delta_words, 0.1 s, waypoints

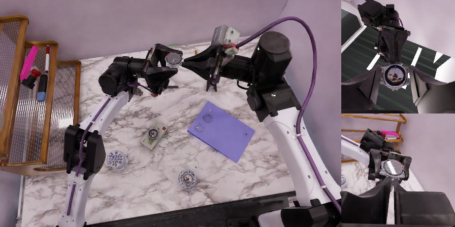R 37 490 350, -95 2 30, 28 -23 93, 5. L 7 512 360, 95 -19 -24, 26 5 96, 50. Camera 891, -1 92 39, 100 1 0

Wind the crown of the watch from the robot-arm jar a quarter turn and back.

R left 1 down 2 away 5 tipnear 15 tipleft 5 close 5 L right 1 down 1 near 1 cw 1 close 42
